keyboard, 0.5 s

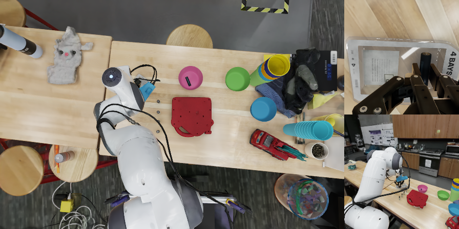R -217 948 164, 0 100 0, -59 0 -81, 20. Camera 963, -3 100 6, 100 3 0

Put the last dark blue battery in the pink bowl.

> a1 r24 s1 x20
